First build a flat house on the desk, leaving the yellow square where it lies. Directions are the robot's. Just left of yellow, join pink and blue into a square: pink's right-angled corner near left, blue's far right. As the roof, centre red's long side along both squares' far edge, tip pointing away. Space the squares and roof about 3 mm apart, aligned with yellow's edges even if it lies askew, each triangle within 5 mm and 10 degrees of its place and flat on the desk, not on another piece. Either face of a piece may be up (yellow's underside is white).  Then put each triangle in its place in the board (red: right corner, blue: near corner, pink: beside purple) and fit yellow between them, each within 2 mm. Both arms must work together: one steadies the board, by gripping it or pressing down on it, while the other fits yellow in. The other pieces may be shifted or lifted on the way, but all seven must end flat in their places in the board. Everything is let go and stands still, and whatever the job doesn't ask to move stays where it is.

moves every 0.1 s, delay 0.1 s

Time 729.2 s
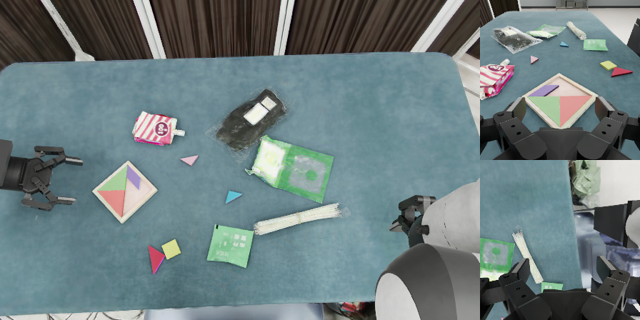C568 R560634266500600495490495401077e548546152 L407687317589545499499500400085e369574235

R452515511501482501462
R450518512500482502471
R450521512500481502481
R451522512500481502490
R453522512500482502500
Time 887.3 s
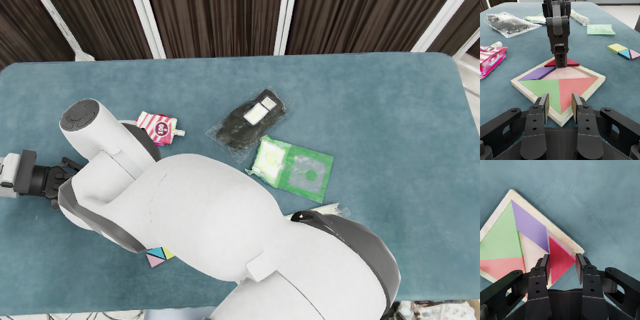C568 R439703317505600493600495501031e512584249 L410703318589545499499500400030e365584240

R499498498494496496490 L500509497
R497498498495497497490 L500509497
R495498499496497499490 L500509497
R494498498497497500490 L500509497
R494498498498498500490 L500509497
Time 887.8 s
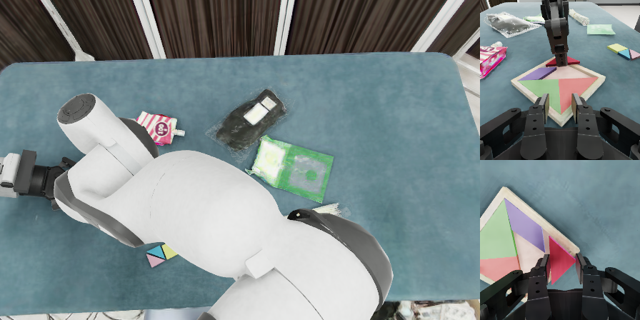C568 R440703317509599488600491502031e512586250 L410703318589545499499500400030e365584240

R494498498 L500509497
R494498498 L500509497
R495498498 L500509497
R497498498 L500509497
R499498499 L500509497
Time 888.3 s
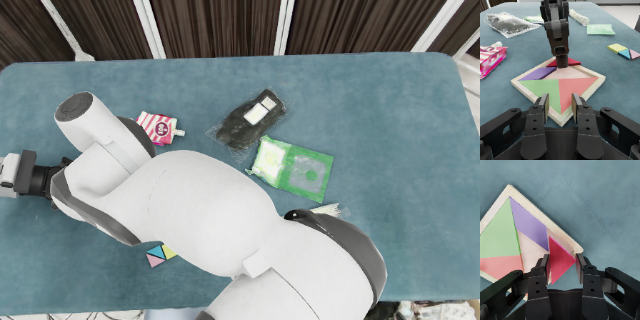C568 R439703316509599487600492504031e511587250 L410703318589545499499500400030e365584240

R501498500 L500509497
R501498501 L500509497
R501498501 L500509497
R501498501 L500509497
R502499500 L500509497
R502499500 L500509497
L500509497
L500509497
L500509497
R502499501 L500509497
R502498501 L500509497
R502499503 L500509497
R501499505 L500509497
R501499507 L500509497
R500499508 L500509497
R500500509 L500509497
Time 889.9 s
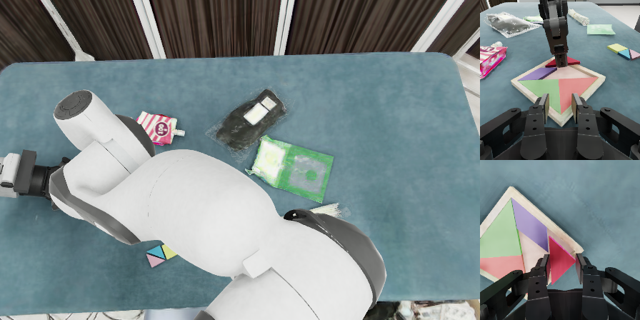C568 R439702317509599487600491504031e511588250 L410703318589545499499500400030e365584240

R499501509 L500509497
R498503507 L500509497
R498504505 L500509497
R498504504 L500509497
R498504503 L500509497
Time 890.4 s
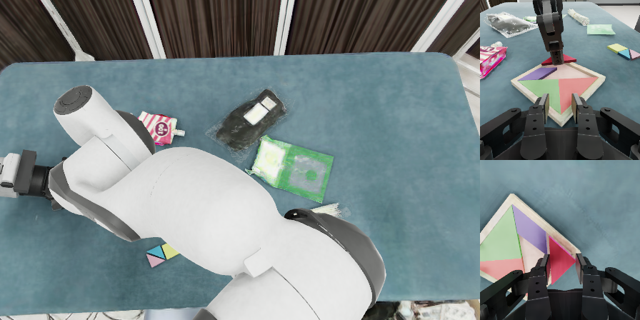C568 R439701319509599487600491504031e511588250 L410703318589545499499500400030e365584240

R498504503 L500509497
R498503503 L500509497
R498503502 L500509497
R499501501 L500509497
L500509497
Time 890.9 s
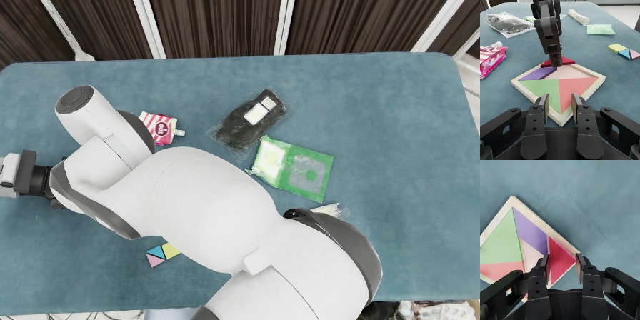C568 R439702319509599487600492504031e511589251 L410703318589545499499500400030e365584240

L500509497
L500509497
L500509497
L500509497
R500500500502500501490 L500509497
R499501500504500502490 L500509497
R500502500505500504490 L500509497
R500503499507500505490 L500509497
R503503497508500505490 L500509497
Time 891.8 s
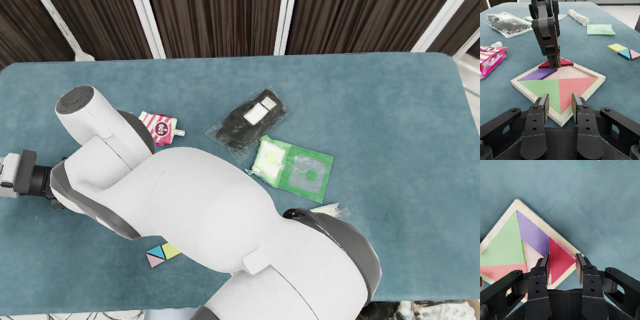C568 R438703320507599488600493504031e511589251 L410703318589545499499500400030e365584240

R503502496509500505490 L500509497
R503501496508500504490 L500509497
R503501496506500503490 L500509497
R503500496505501502490 L500509497
R503500496504501502490 L500509497
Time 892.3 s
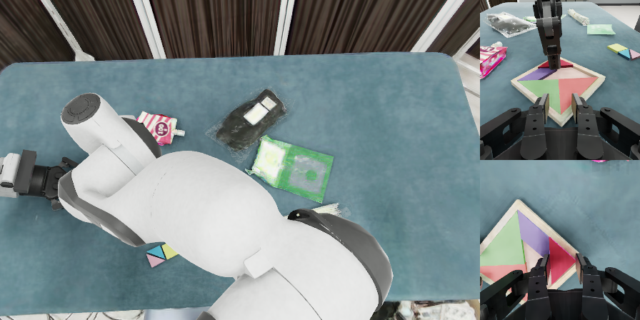C568 R438703320504600493600497504031e512586250 L410703318589545499499500400030e365584240

R503500496504501501490 L500509497
R503500496503501501490 L500509497
R503500496 L500509497
R503500496 L500509497
R503500497 L500509497
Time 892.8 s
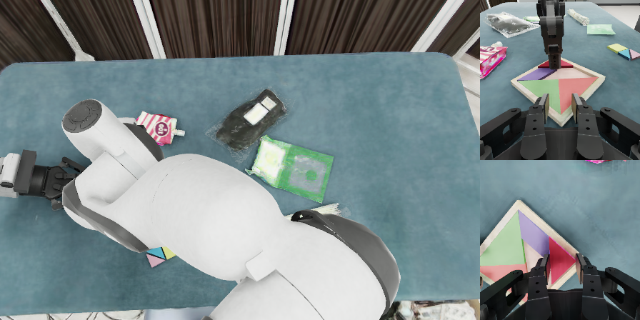C568 R438703320502600497600498503031e512584249 L410703318589545499499500400030e365584240

R503501497 L500509497
R502501498 L500509497
L500509497
L500509497
L500509497
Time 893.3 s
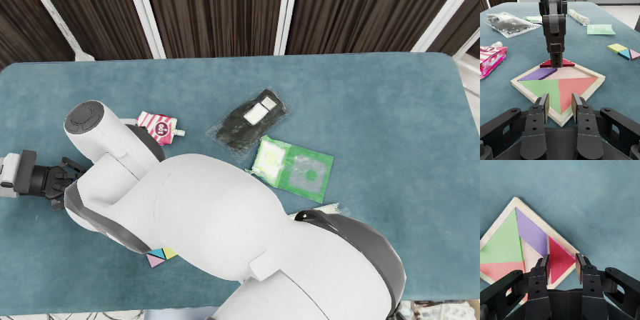C568 R439703319502600497600498503031e513583249 L410703318589545499499500400030e365584240

L500509497
R499500500 L500509497
L500509497
R499499500 L500509497
R499500501 L500509497
L500509497
L500509497
L500509497
R499501501 L500509497
R499502501 L500509497
R499502501 L500509497
R499502501 L500509497
R499502501 L500509497
R499502501 L500509497
R499502501 L500509497
R499502501 L500509497
R499502501 L500509497
R499502501 L500509497
R498501501 L500509497
L500509497
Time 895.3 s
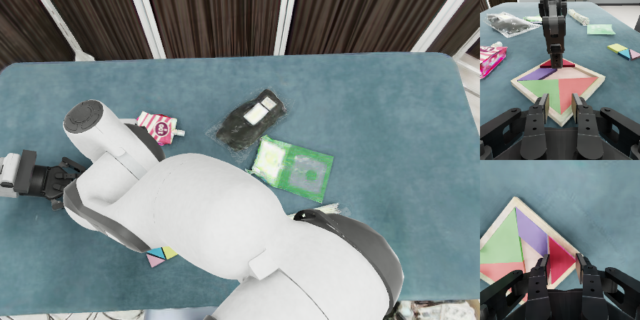C568 R439703319503600496600498503031e513584249 L410703318589545499499500400030e365584240

L500509497
L500509497
L500509497
L500509497
L500509497
L500509497
L500509497
L500509497
L500509497
L500509497
R502501500 L500509497
R503501500 L500509497
R504501500 L500509497
R505501500 L500509497
R505501500 L500509497
R505501500 L500509497
R505501500 L500509497
R505501500 L500509497
R505501500 L500509497
R505501499 L500509497
R505501499 L500509497
R504501499 L500509497
R504500499 L500509497
R504500499 L500509497
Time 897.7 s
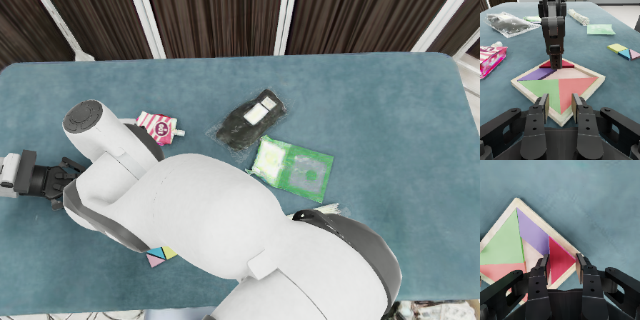C568 R438704320502600497600498503031e513584249 L410703318589545499499500400030e365584240

R504500499 L500509497
R504500499 L500509497
R503500499 L500509497
R503500499 L500509497
R503500499 L500509497
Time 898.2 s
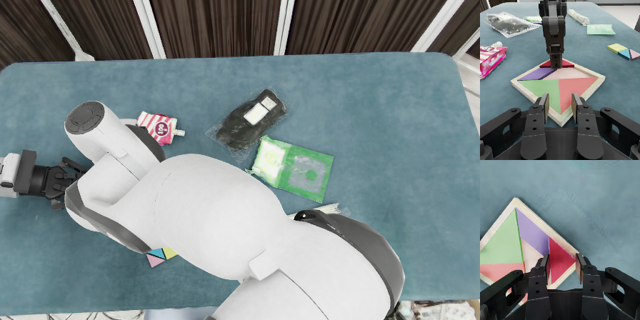C568 R439704319502600497600498503031e513583249 L410703318589545499499500400030e365584240

R502500499 L500509497
R502500500 L500509497
L500509497
L500509497
L500509497
L500509497
L500509497
L500509497
L500509497
L500509497
R501500499 L500509497
R500499499 L500509497
L500509497
L500509497
R500499499499500500514 L500509497
R500499499499500500511 L500509497
R500499499499500500511 L500509497
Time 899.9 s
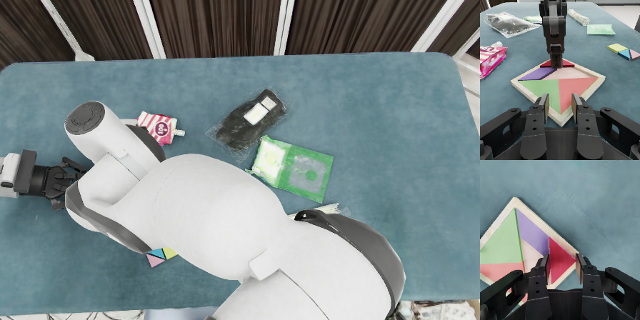C568 R439704319502600497600498503034e513583249 L410703318589545499499500400030e365584240

R498499499500499500505 L500509497
R495498499 L500509497
R495498499 L500509497
R495498499 L500509497
R495498499 L500509497
R495499499 L500509497
R495499499 L500509497
R496499499 L500509497
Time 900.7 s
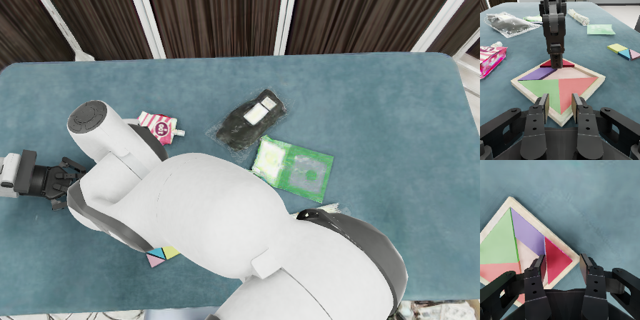C568 R440704319503600496600498504042e514583249 L410703318589545499499500400030e365584240

R496499500 L500509497
R497499500 L500509497
R498494501 L500509497
R499489502 L500509497
R500485499500504500500 L500509497
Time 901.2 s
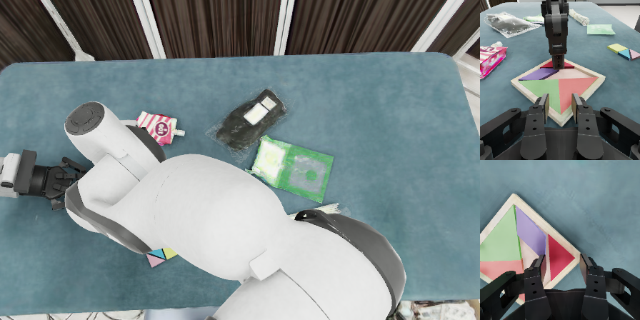C568 R439704319502600496600498504042e513583249 L410703318589545499499500400030e365584240

R501482496499507500500 L500509497
R503481488498513501500 L500509497
R504481481497519502500 L500509497
R506483473496524503500 L500509497
R508484468496528503500 L500509497
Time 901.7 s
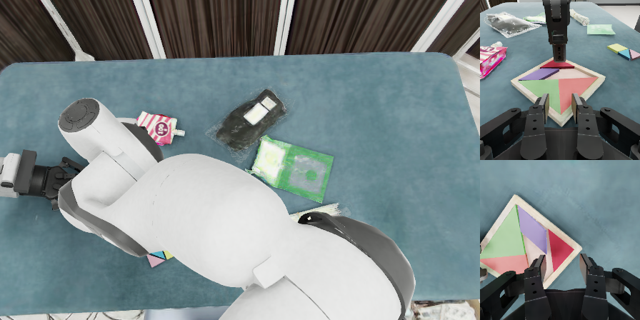C568 R439699317502600496600498495042e514579247 L410703318589545499499500400030e365584240

R508486466496530504493 L500509497
R508488467497530505493 L500509497
R508491467497531505495 L500509497
R508492468498531505500 L500509497
R508494468498531506500 L500509497
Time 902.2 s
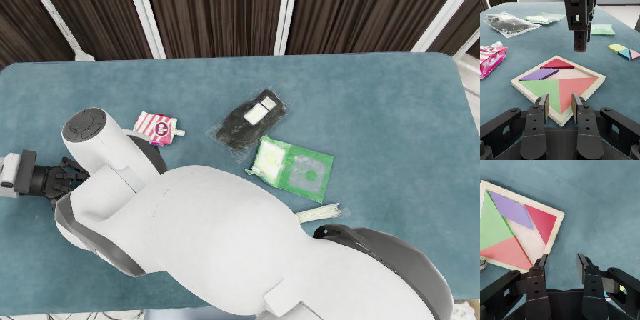C568 R441696306498600490593498464035e517571242 L410703318589545499499500400030e365584240

R508495469499532506500 L500509497
R508497468499532506500 L500509497
R509498468499532506500 L500509497
R508500468499532506500 L500509497
R508501470500531506500 L500509497
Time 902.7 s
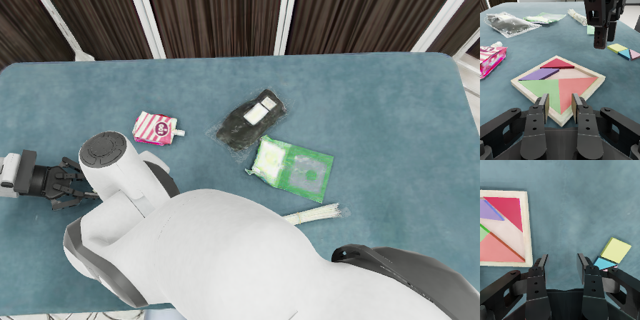C568 R442696294490599490575501434035e519564237 L410703318589545499499500400030e365584240

R507500478501524505500 L500509497
R507502482501521504500 L500509497
R506502486501519504500 L500509497
R505503488501518504500 L500509497
R504502491501515504500 L500509497
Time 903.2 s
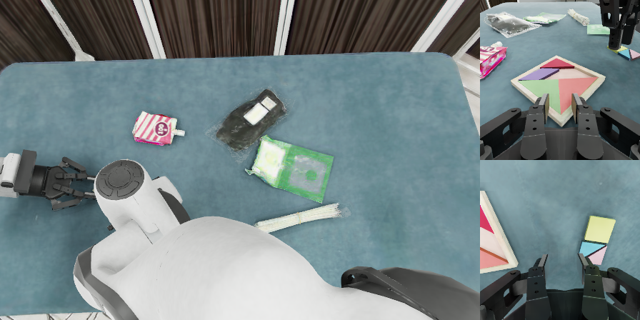C568 R444698286485598492558502418035e520561233 L410703318589545499499500400030e365584240

R503503495501513503500 L500509497
R502504498501511503500 L500509497
R501505499501509503500 L500509497
R501506500502509503500 L500509497
R500507500502508503500 L500509497
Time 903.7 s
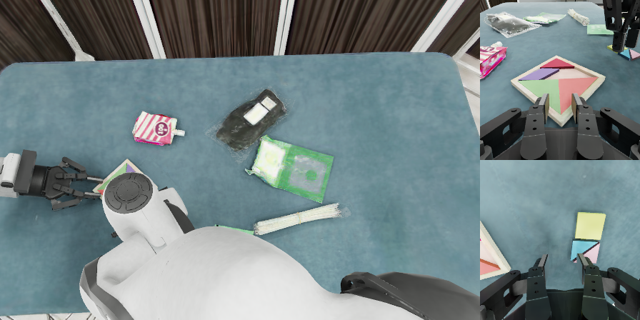C568 R445700283483598493550503414035e520560232 L410703318589545499499500400030e365584240

R499506501501507502500 L500509497
R499505502501507502500 L500509497
R499503504501506502500 L500509497
R499503505501506502500 L500509497
R499503505501506502500 L500509497
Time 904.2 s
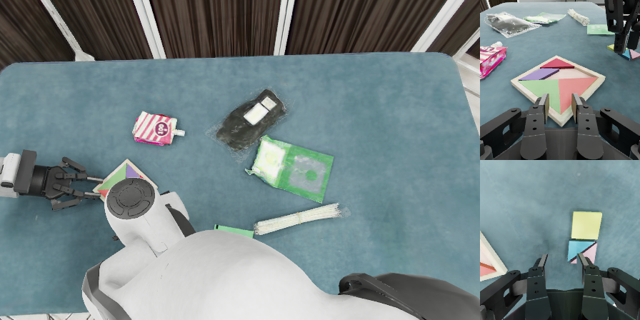C568 R445701282482598493549503413035e519560232 L410703318589545499499500400030e365584240

R499503505501506502500 L500509497
R499503504501504502500 L500509497
R499503502501503501500 L500509497
R499502501 L500509497
L500509497
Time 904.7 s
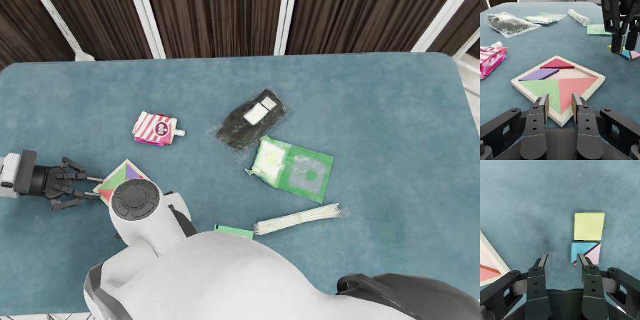C568 R445701283480598495544505411035e519560232 L410703318589545499499500400030e365584240

L500509497
L500509497
L500509497
L500509497
R500500501 L500509497
R500501502 L500509497
R500503502 L500509497
R500505502 L500509497
R500507501 L500509497
R499508501 L500509497
R499507501 L500509497
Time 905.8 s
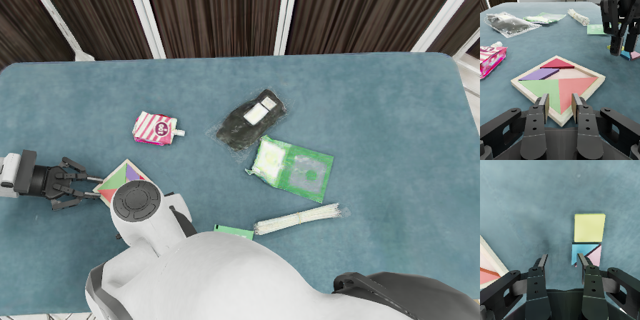C568 R445703283480598496544505410035e518561233 L410703318589545499499500400030e365584240

R499504501 L500509497
R498502502 L500509497
R498501502 L500509497
R498501502 L500509497
R498501502 L500509497
R498501502 L500509497
R498501502 L500509497
R499501501 L500509497
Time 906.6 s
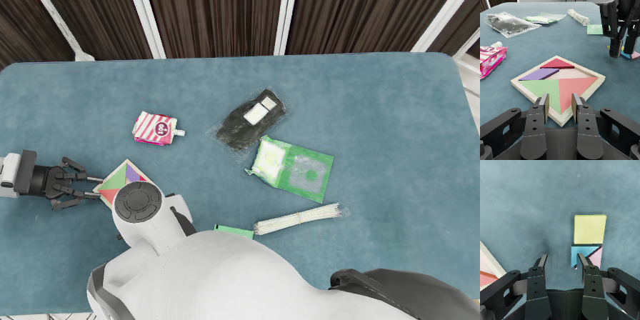C568 R445704283480598496543505410035e518561233 L410703318589545499499500400030e365584240

L500509497
L500509497
L500509497
L500509497
R500501500500499500464 L500509497
R500501500500499500464 L500509497
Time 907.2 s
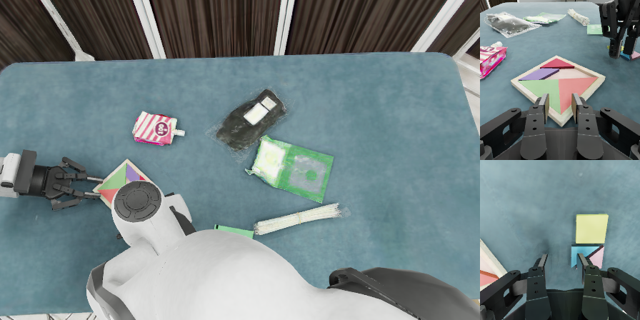C568 R445704283480598496543505410034e518562233 L410703318589545499499500400030e365584240

R500501500500499500467 L500509497
R501502499500499500477 L500509497
R502502499500500500486 L500509497
R502502500 L500509497
R502501500 L500509497
